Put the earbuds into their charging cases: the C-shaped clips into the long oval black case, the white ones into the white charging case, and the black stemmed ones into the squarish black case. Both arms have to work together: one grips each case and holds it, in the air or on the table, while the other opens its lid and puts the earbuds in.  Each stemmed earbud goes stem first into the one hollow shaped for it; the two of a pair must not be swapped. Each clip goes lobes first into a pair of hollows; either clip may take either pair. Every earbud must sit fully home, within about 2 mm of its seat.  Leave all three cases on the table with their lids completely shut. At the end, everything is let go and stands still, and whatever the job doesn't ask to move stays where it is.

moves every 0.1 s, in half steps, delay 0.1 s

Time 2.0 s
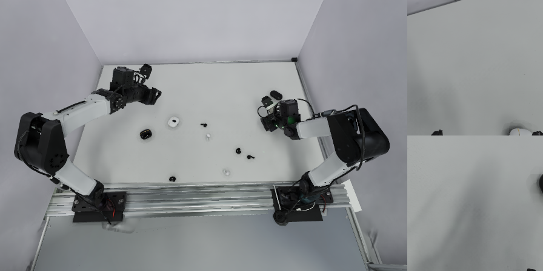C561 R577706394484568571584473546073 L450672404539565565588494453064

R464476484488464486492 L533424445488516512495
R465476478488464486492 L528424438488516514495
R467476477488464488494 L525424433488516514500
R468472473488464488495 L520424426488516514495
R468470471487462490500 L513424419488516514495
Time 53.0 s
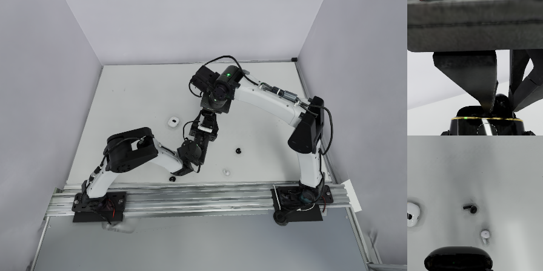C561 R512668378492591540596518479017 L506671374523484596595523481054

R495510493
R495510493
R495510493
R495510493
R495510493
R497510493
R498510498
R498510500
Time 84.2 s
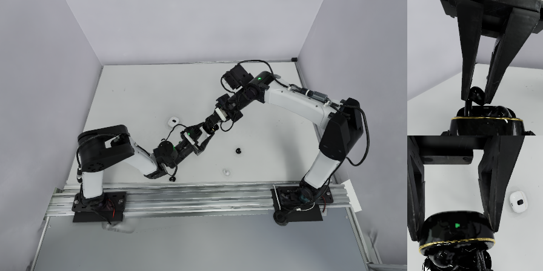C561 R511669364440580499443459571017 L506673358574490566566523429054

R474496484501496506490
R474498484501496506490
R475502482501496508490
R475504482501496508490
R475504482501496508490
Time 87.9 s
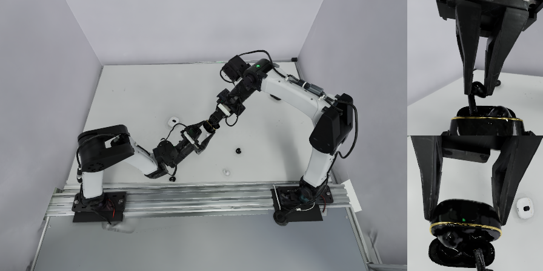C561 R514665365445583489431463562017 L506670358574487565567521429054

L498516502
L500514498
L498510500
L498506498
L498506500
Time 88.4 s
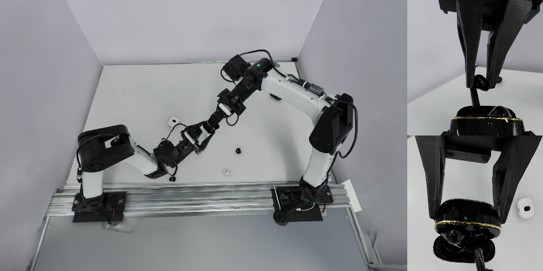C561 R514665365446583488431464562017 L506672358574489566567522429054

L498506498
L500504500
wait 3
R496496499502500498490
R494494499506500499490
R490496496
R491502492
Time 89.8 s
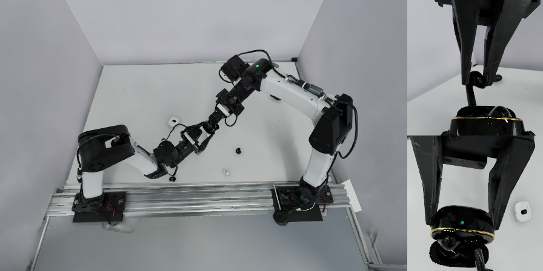C561 R512665364445583489430462561017 L506672358574489566567522429054

R491516492
R491516492503506496490
R489516494502508498490
R491516494504514503490
R492512497505518507490
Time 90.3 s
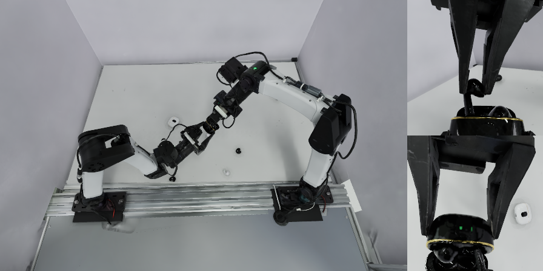C561 R510667363445583489431463563017 L506672358574489566567522429054

R494506497508522511490
R492490499512524516490
R490486500510520514490 L500492498
R485486506510514512490 L500492498
R484490512509510508490 L498492500
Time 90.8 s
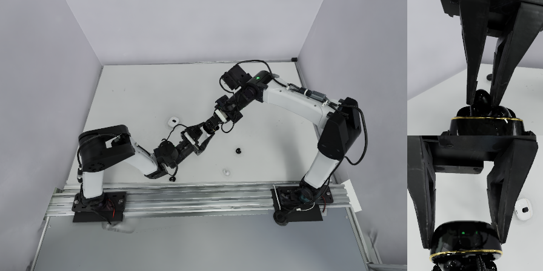C561 R510668362440580495440459569017 L506673358574491566566523429054

R486494510508506503490 L498492500
R491498509506506501490 L498492500
R492498511506504501490 L500492498
R492500511506504501490 L500494500
R494502513506504501490 L500494500
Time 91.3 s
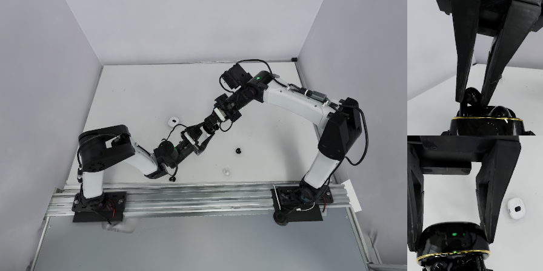C561 R509668363439579496442458569017 L506673358574490566566522429054

R492504511506504501490 L500496500
R492504509506504501490 L500496500
R488502502506502501490
R486500498
R488500498
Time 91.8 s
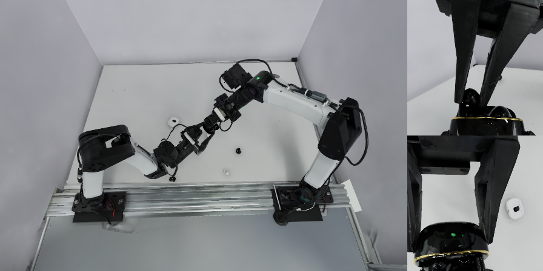C561 R509668363438579497442457569017 L506673358574490566567522429054

R488498498
R486496498506504501490
R486496496
R486496496
R488498496
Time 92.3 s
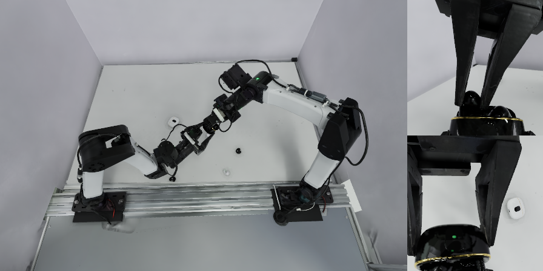C561 R508668363439579497442458570017 L506673358574490566567522429054

R488500496
R489502494
R489506494
R491506492
R491504492
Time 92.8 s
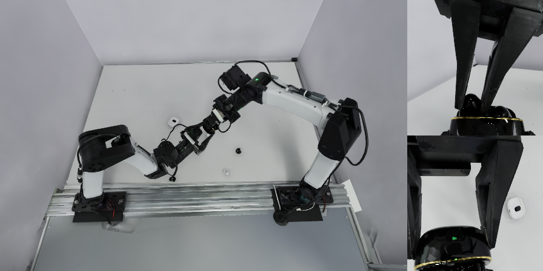C561 R508669363439579498442457570017 L506673358574489566567522429054

R495500495
R495498495
R495498495
R497498495
R496496497
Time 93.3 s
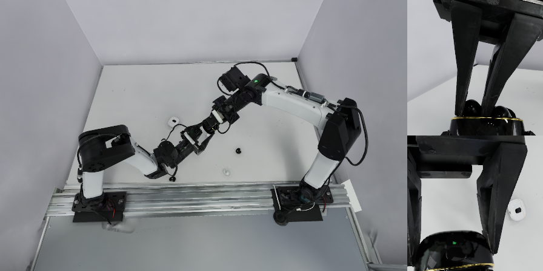C561 R507669362439579498442457569017 L506673358574490566567522429054

R500494500
R500494500
R500496500
hold
hold
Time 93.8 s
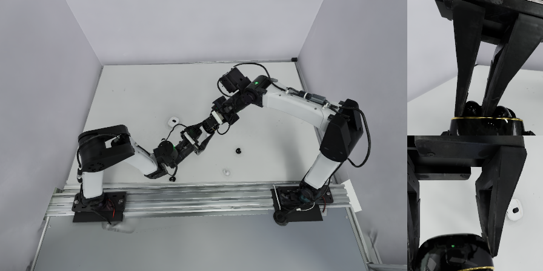C561 R507669362438579500443455569017 L506672358574489566567522429054

hold
R500500500500498500514
R500500500500498500506
R500500500500498500505
hold
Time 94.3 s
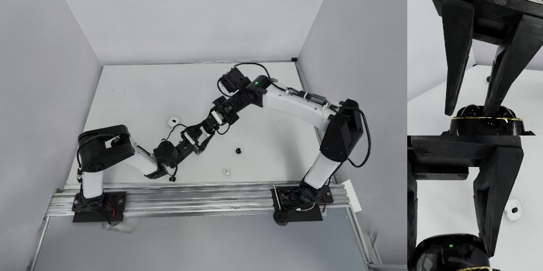C561 R507669362438578500443455569024 L506673358574490566566522429054

hold
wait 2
R504498501
R508494503498500498500
R514488502
R518478501498500500500
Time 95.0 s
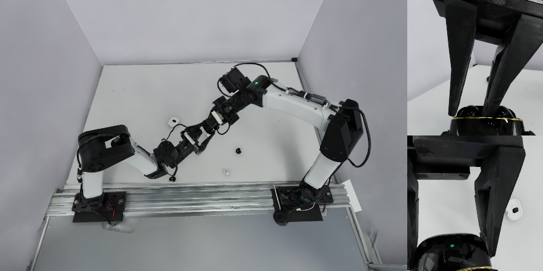C561 R507669362439579500443456569023 L506673358574490566566522429054

R521468505497502508500
R525462508496502514500
R522458514494504523494
R518464515491502531494
R514480516486502538492
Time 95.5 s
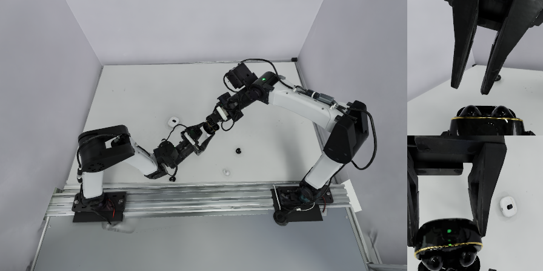C561 R511663363433574500448453571018 L506673358575490566566522428054

R507488521483500544495
R506500525480500549493
R504504525480498551495
R507514521478498549494
R507514519479496543500
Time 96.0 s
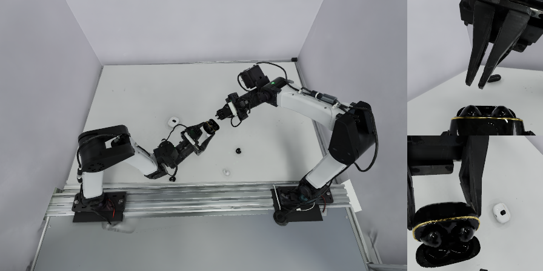C561 R515668367418557493460452578007 L506673358575490566566522428054

R506512515482496538500
R502508512485496528500
R503518509484496522500
R505522507483496518500
R509528506484496514500
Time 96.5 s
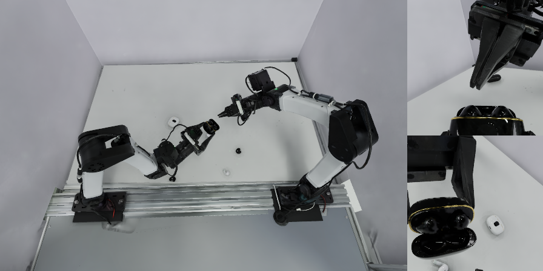C561 R517668369410543489467451580004 L506673358575490566566522428054

R511530506482498511500
R509528506484498512500
R510528504484498512496
R512530504484498510500
R510524504485500508500
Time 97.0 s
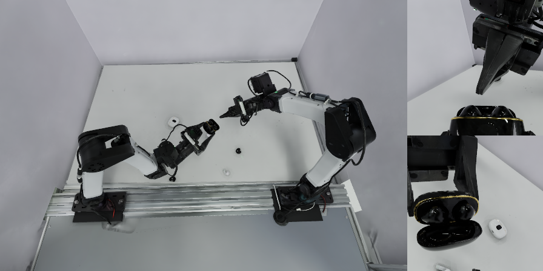C561 R518671369408537486469453582000 L506673358575490566566522428054

R508520503487500506500
R506516503489500504500
R504516503489500502500
R506516503490500500500
R506518503490500500500
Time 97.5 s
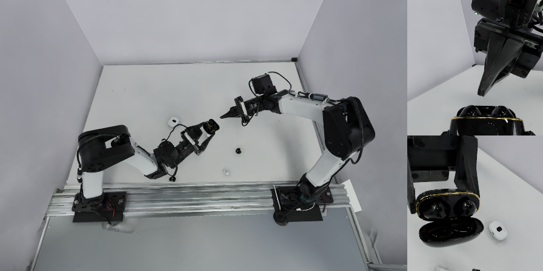C561 R519672369407535486470453583000 L506673358575490566566522428054

R506518503490500500500
R502512500492500501500
R500504498
hold
hold
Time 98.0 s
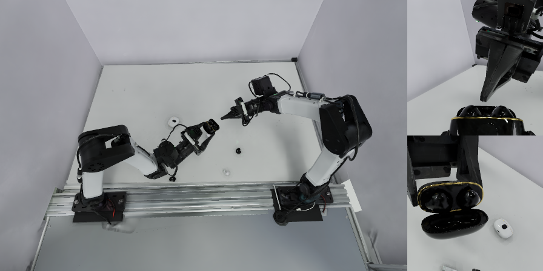C561 R519674370407534484470457585000 L506673358575490566566522428054

hold
hold
R493508493
R486518488500498498500
R480524483
R474524484
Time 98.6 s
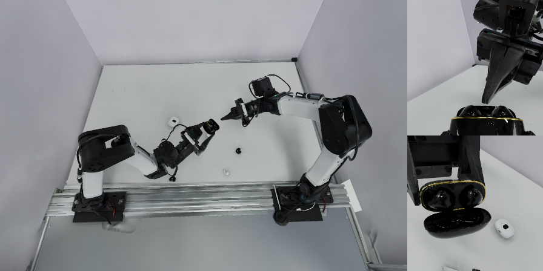C561 R519675369407533484470458586000 L506673358575490566566522428054

R468526483
R468526485
R471522491
R473518494505504497500
R476512496505504497500
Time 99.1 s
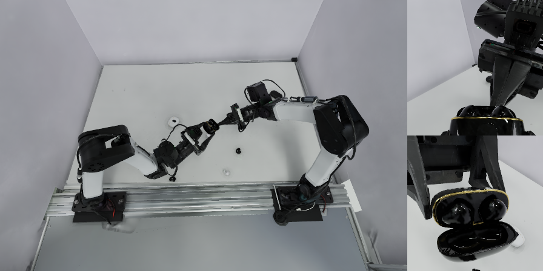C561 R515679365407532481468459585000 L506673358575490566566522428054

R478510497505504497500
R484506499505504497500
R486504498503504496500
R488500498503504494500
R488498496503504494500
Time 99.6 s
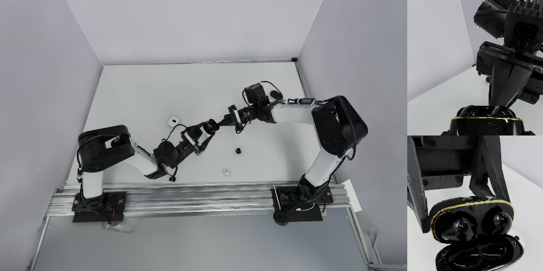C561 R513679364407532482469458585000 L506673358575490566566522428054

R490492496505504495500
R492486497505504497500
R496480497505504497500
R498472500505504497500
R500466498507504497500
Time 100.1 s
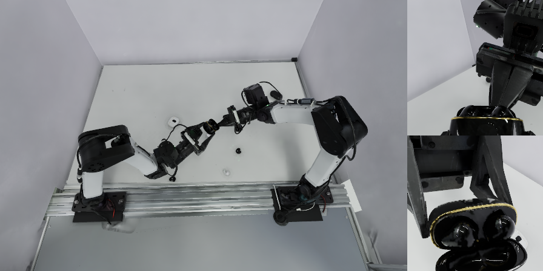C561 R512679363407533482469460586000 L506672358575489566566522428054

R500460498507504497500
R500454498506502499500
R500450498506502499500
R495448495508502501500
R489446492508500501500
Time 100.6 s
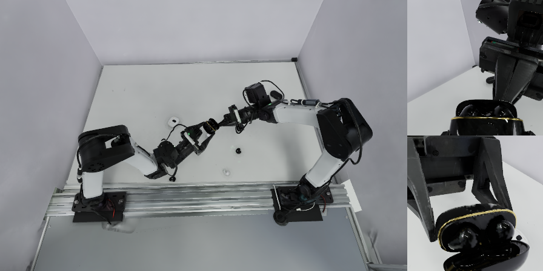C561 R513676362408534482469461587000 L506672358575489566566522428054

R485452492508500501500 L500504500
R483460491508500501500
R481468493508500499500
R481472495508502499500
R484472499510504500500
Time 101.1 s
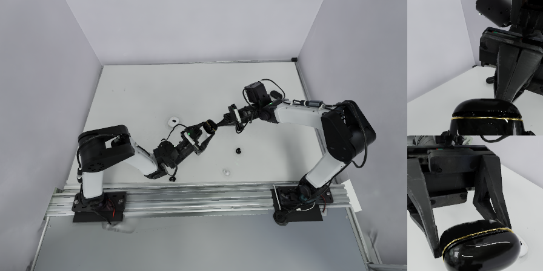C561 R512674360408534481468461586000 L506672358575489566566522428054

R488472502510504500500
R496464510510504502500
R504458513512504502500
R508448515512502502500
R512440514512502502500
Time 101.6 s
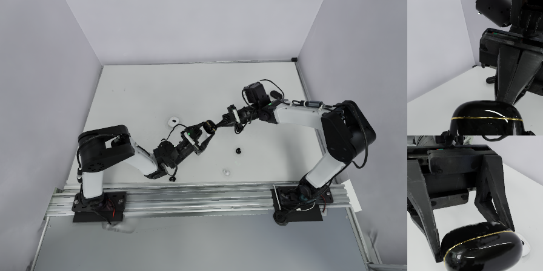C561 R512674360408535481468463587000 L506672358575489566566522428054

R516430517514502504500
R518430513514500504500
R513442508512498504500
R507456505510498504500
R504470501508498501500
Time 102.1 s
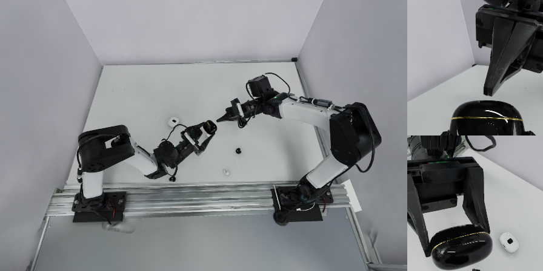C561 R515667363408535483470461587000 L506673358575490566566522428054

R502472500508498501500
R502472502510498504500
R500470502512498504500
R499470504512498504500
R500478502508500503500
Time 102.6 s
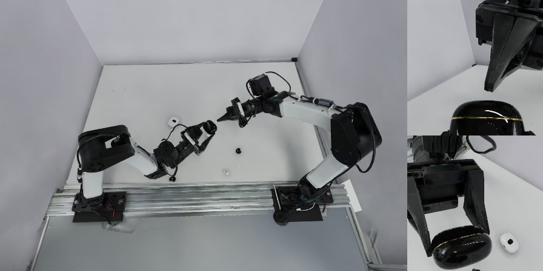C561 R515665362408535483469460586000 L506673358575490566566522428054

R500488502
hold
R500506500
R500506500
R500506500
R500506500
R500506500
R500506500
R500506500
R500506500
R500506500
R500506500 L503504507498500502490
R500506500 L506508515495500503490
R500506500 L511518534489496508490
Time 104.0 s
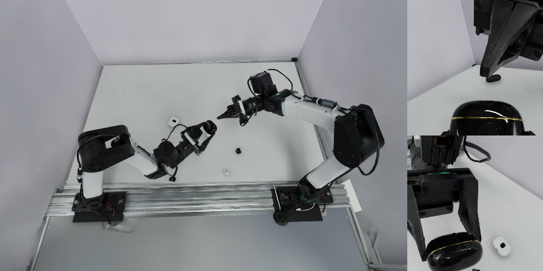C561 R515663362407534484469457585000 L506673358575490566566522428054

R500506500 L516530553481494515490
R500504500 L519544572470492522490
L518556580461492526490
L513552561466494523490
L513556559464494523490
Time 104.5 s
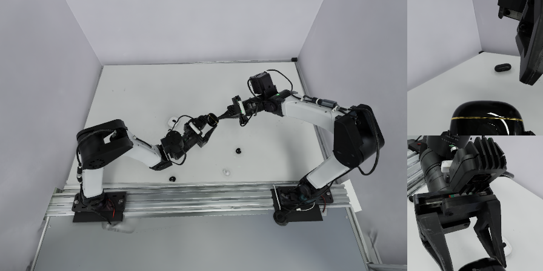C561 R515663362407534484469457585000 L509677371570504572570519431054

L515558559464494523490
L515548555467494517490
L518556562467492517490
L520582562464492521490
L525594561464494523490
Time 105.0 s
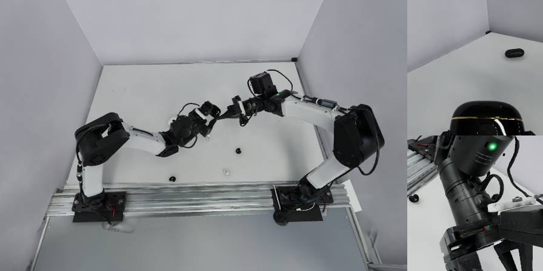C561 R515663362407534484469457585000 L513679382565518574573514433054

L522600564464492523490
L518596566466492521490
L519594568467492519490
L511578544473494514490
L505582543471492514490
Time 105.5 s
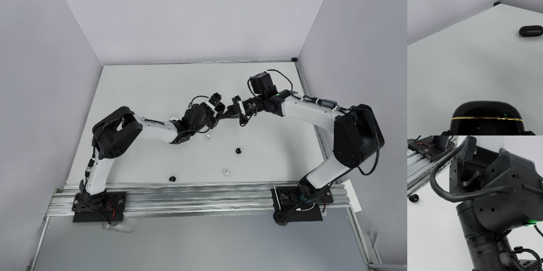C561 R515663362407534484470457585000 L518691396559534573575510435054

L501586543471492514490
L508584554471490514490
L498572540476492512490
L491574529478492513490
L489570517480494511490
